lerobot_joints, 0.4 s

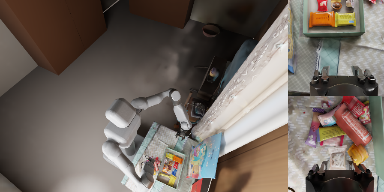R joints 24 75 -124 97 78 -26 7, 305 -130 14, 0 0 -100, 100 -3 0, 44. L joints -33 -42 108 -81 -43 12 39, 461 301 130, 0 -20 -98, -100 -8 2, 56. Camera 367 -347 1858, -25 47 -84, 88 47 0
{"right_j1.pos": 23.7, "right_j2.pos": 75.1, "right_j3.pos": -124.4, "right_j4.pos": 96.7, "right_j5.pos": 77.9, "right_j6.pos": -26.4, "right_j7.pos": 6.5, "right_grip.pos": 51, "left_j1.pos": -32.8, "left_j2.pos": -41.5, "left_j3.pos": 108.2, "left_j4.pos": -80.7, "left_j5.pos": -43.1, "left_j6.pos": 12.1, "left_j7.pos": 39.3, "left_grip.pos": 64}

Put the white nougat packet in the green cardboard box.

{"right_j1.pos": 32.7, "right_j2.pos": 72.5, "right_j3.pos": -123.8, "right_j4.pos": 105.2, "right_j5.pos": 79.3, "right_j6.pos": -29.0, "right_j7.pos": 5.6, "right_grip.pos": 48, "left_j1.pos": -32.8, "left_j2.pos": -41.5, "left_j3.pos": 108.2, "left_j4.pos": -80.7, "left_j5.pos": -43.1, "left_j6.pos": 12.1, "left_j7.pos": 39.3, "left_grip.pos": 64}
